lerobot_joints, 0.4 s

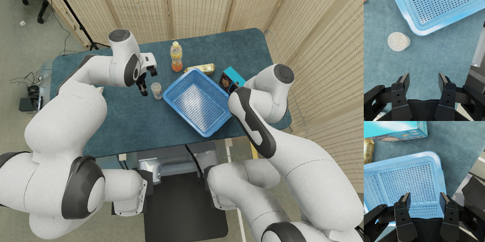R joints 4 -43 -20 -166 -2 131 6, 333 -291 252, 15 18 -97, -85 -47 -22, 48. L joints -4 -13 -11 -139 -6 123 18, 423 127 254, -7 -4 -100, -96 -28 8, 48. Camera -5 -37 1078, 30 -1 -95, -6 -100 -1
{"right_j1.pos": 4.3, "right_j2.pos": -43.2, "right_j3.pos": -19.8, "right_j4.pos": -165.6, "right_j5.pos": -1.9, "right_j6.pos": 131.0, "right_j7.pos": 5.9, "right_grip.pos": 57, "left_j1.pos": -3.7, "left_j2.pos": -13.0, "left_j3.pos": -11.3, "left_j4.pos": -139.4, "left_j5.pos": -6.4, "left_j6.pos": 123.1, "left_j7.pos": 17.9, "left_grip.pos": 57}

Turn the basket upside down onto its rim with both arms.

{"right_j1.pos": 6.5, "right_j2.pos": -39.9, "right_j3.pos": -28.7, "right_j4.pos": -167.0, "right_j5.pos": -2.3, "right_j6.pos": 136.0, "right_j7.pos": -8.0, "right_grip.pos": 56, "left_j1.pos": -4.5, "left_j2.pos": -3.4, "left_j3.pos": -13.8, "left_j4.pos": -132.2, "left_j5.pos": -5.9, "left_j6.pos": 124.9, "left_j7.pos": 9.6, "left_grip.pos": 56}
